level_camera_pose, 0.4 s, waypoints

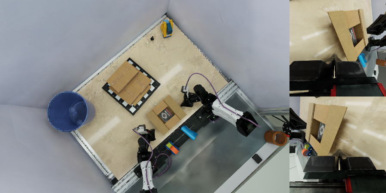R 275 1316 81, -80 58 -15, 27 58 77, 0. L 61 1315 -102, 27 59 76, 80 -58 16, 0. Camera 1353, 0 99 11, 100 0 0
R569829270420558485527558577000 L515829224527559576580442516000

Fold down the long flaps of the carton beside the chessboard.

R565829271419558489531557576000 L517827230526556578580442516000
